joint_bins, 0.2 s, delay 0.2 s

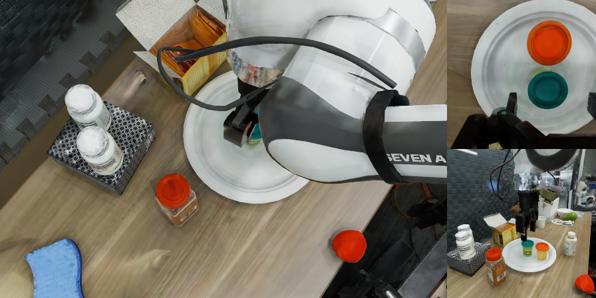R joints 9 5 5 -126 -2 131 1, 524 130 91, 0 0 -100, -25 97 0, 74. Camera 361 354 736, 23 -23 -95, -69 -72 0

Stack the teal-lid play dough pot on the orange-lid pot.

128 128 128 128 128 128 128 227
